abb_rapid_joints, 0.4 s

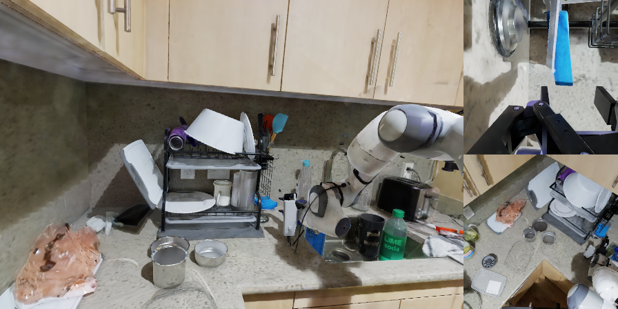R joints -48 40 11 -103 163 136 -87, 661 -471 91, 88 -44 -15, 13 -8 99, 52. Camera 189 502 494, 62 -77 -17, -77 -63 6
MoveAbsJ [-48.1,39.8,10.8,-102.9,162.7,136.4,-86.9], vmax, fine, tool0;
g_MoveTo 51.9;

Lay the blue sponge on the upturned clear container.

MoveAbsJ [-48.3,43.4,12.0,-97.2,162.8,138.2,-88.2], vmax, fine, tool0;
g_MoveTo 52.6;
